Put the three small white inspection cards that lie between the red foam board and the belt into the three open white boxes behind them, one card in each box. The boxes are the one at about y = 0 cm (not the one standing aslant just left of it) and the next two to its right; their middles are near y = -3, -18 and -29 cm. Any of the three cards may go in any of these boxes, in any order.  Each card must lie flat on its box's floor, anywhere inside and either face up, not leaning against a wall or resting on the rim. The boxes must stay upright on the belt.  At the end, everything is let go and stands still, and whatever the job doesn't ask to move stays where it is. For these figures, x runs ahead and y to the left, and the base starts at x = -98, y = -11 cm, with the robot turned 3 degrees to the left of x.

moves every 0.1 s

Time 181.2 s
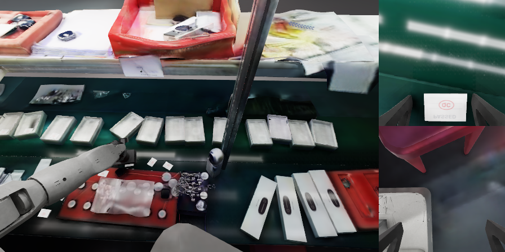C552 R601772227512596527589501455089e546647148 L418732371495597525599501516065e385623272 E526552

L500500499
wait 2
L501501499
L501501499500500500495
L500501499500500500495
L500501499500500500492
L501501499500500500492
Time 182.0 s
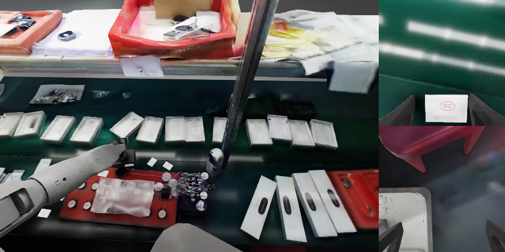C552 R601772227512596527589501455089e546647148 L417732372494597525599502516056e385623272 E526552

L501500499500500500492
L501501498499500499492
L502501498499500499492
L502500498500500499492
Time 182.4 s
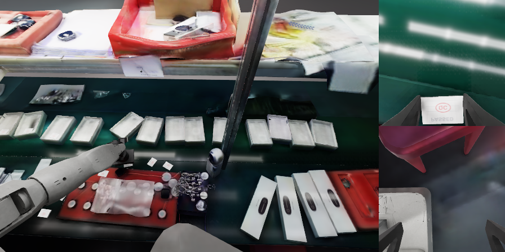C552 R601772227512596527589501455089e546647148 L417732372494597525599502515046e385623272 E526552

L503500498500500499492
L503500499500500499495
L503499500500500499495
L503492502500500499506
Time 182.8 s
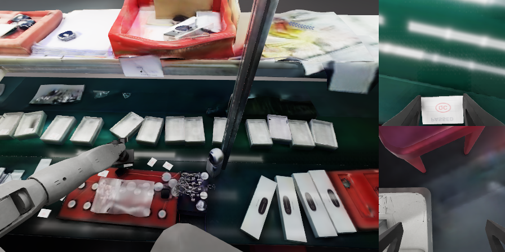C552 R601772227512596527589501455089e546647148 L417732372494597525599502516045e385622272 E526552

L503485505
L501472509
L497462512
L493459515
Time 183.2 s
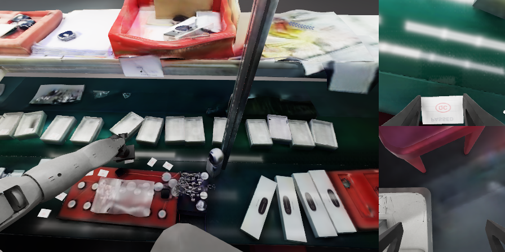C552 R601772227512596527589501455089e546647148 L419722375497597525599499516045e382620273 E526552

L494462514
L496479506
L497492501
L498498498
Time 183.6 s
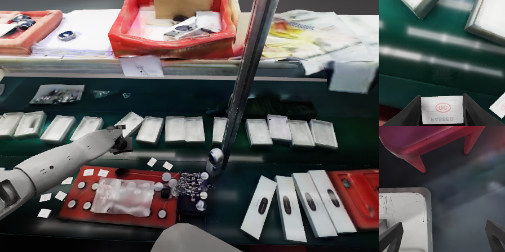C552 R601772227512596527589501455089e546647148 L419714378496596526599500516045e380616275 E526552

L498500497
L499499499
L499498500
L500498500
L500498500
L500498501
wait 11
L505499508500503500500
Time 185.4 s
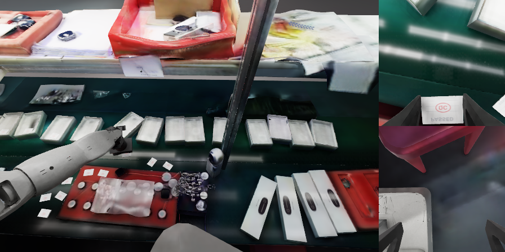C552 R601772227512596527589501455089e546647148 L418715377495597525599501515045e380616275 E526552

L510499517500505500500
L517497529501507499500
L522494537501509499500e517500530
L519492534502508499500e514495529
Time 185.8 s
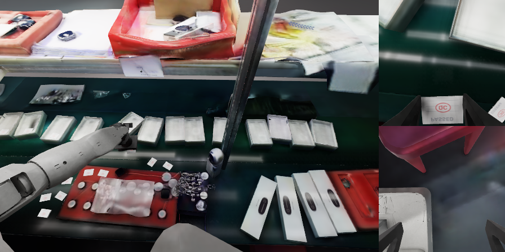C552 R601772227512596527589501455089e546647148 L425717385498597524600501504045e386618282 E526552

L518491536502508499500
L515490540502509500500
L515491537501507500500
L521492537501508499500e521494531
